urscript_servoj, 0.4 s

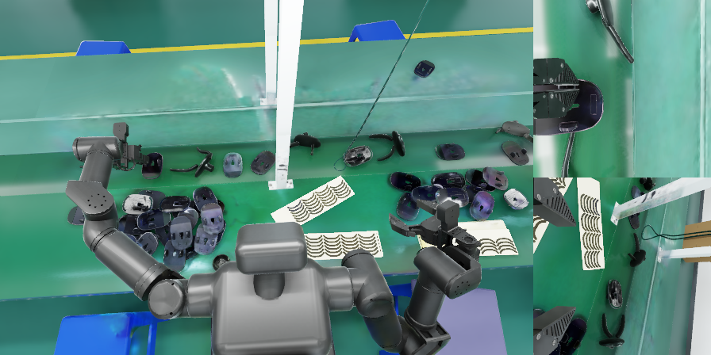R joints 26 -20 -76 -154 0 74 96, 262 -448 256, 74 32 -59, 38 -92 -2, 108. L joints 78 129 65 -48 98 58 -10, 601 495 88, 34 -1 -94, -1 -100 1, 6. Camera -106 6 1226, 46 -2 -89, -6 -100 -1
servoj([0.4582, -0.3571, -1.3275, -2.6795, -0.0029, 1.2970, 1.6777]) # right
rq_move(0) # right
servoj([1.3563, 2.2467, 1.1342, -0.8400, 1.7034, 1.0056, -0.1698]) # left
rq_move(241) # left

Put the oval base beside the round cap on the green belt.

servoj([1.5059, 2.3459, 1.1072, -0.6460, 1.6729, 0.8964, -0.2878]) # left
rq_move(255) # left
